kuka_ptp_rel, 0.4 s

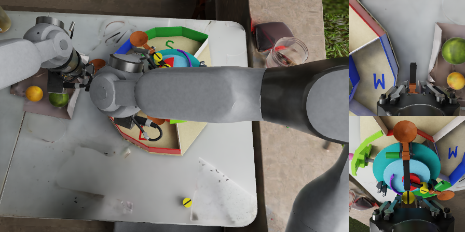R joints -112 -84 91 101 2 -19 -73, 520 15 211, 60 -21 -77, 33 94 0, 26. L joints 110 58 -54 -92 21 -34 23, 567 261 71, 26 0 -96, 3 100 0, 22. Camera 122 -27 896, 37 1 -93, 4 -100 0

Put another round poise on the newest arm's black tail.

R: PTP_REL {A1 -0.28, A2 -0.33, A3 -0.09, A4 0.75, A5 -0.07, A6 -1.14, A7 0.15}
R: GRIP(0.0)
L: GRIP(20.9)
